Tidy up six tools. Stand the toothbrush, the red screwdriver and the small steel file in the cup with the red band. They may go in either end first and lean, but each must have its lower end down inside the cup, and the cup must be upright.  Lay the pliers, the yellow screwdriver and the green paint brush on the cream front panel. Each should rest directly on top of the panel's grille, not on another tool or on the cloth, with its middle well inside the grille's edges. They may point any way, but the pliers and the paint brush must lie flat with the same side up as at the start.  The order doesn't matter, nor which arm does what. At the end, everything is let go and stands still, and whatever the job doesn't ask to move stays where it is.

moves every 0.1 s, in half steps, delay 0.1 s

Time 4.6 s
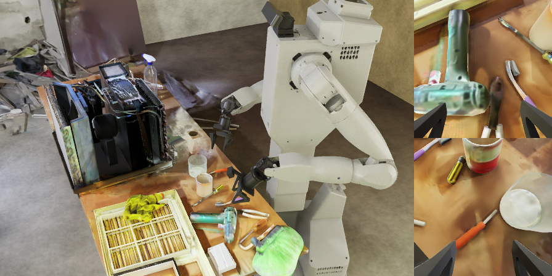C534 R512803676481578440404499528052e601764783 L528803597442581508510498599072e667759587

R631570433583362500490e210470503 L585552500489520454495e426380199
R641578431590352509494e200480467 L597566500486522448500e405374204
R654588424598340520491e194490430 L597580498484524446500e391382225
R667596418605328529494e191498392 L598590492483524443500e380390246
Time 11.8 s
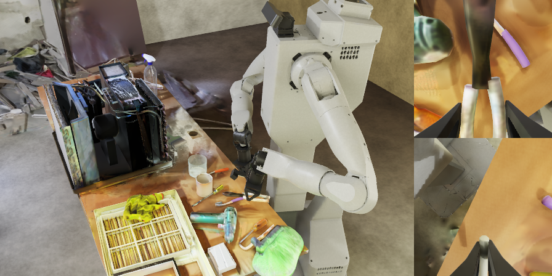C534 R542814644519597485439500421008e546768759 L537807602477597504519500598043e623734523

R451456474479508475493e479488504 L370490446500482504490e424516497
R455460474479506475493e479488504 L369500438500480504490e418508494
R452460480479504475493 L357502430500478504490e412510497
R438456476476508479493 L333500415499472506490e406520507
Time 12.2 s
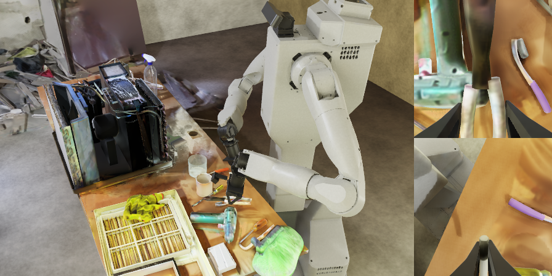C534 R534805639537588470436501423008e544767759 L521809596479598504510498599043e613738524

R445460475477508477493 L314496405497468508490e400528514
R459462473477506475493 L316498409497468506490e391526519
R461464471477506475493e490502483 L315500413500468504490e385522520
R457462471477506475493e486500482 L310500408500468504490e378520525
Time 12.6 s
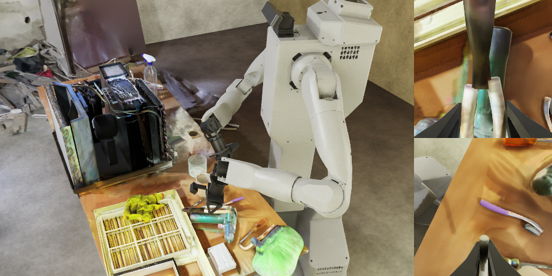C534 R524797634549574454432500427008e543767757 L498811583477597499496500600043e600740526

R445458471477508477493 L302498403500466504490e369520530
R435454470476508479493 L293494398497466506490e362518538
R443456469478506481493 L293494398497466506490e358514543
R451464470480504481493 L296494403500468504490e353508547
